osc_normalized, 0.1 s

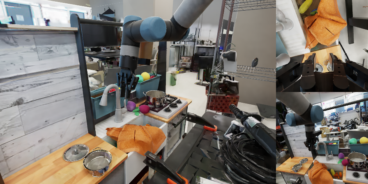R 619 26 322, -1 21 -98, -98 19 5, 30. Camera 181 459 550, 61 -72 -34, -76 -65 0

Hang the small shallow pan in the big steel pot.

[0.014, 0.069, -0.047, -0.019, 0.003, 0.035, 0.29]
